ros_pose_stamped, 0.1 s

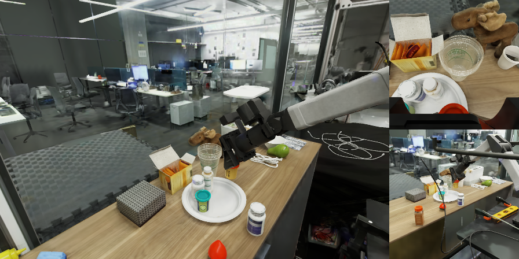R 583 -80 121, 74 -11 -66, -15 -99 -1, 47. Camera 300 416 472, 63 -69 -36, -75 -66 -2
pose: {position: {x: 0.5835, y: -0.0803, z: 0.1209}, orientation: {x: 0.909, y: -0.070, z: 0.410, w: 0.028}}
gripper: {position: 0.0472}

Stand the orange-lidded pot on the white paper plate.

pose: {position: {x: 0.5924, y: -0.0693, z: 0.1149}, orientation: {x: 0.914, y: -0.055, z: 0.402, w: 0.025}}
gripper: {position: 0.0039}
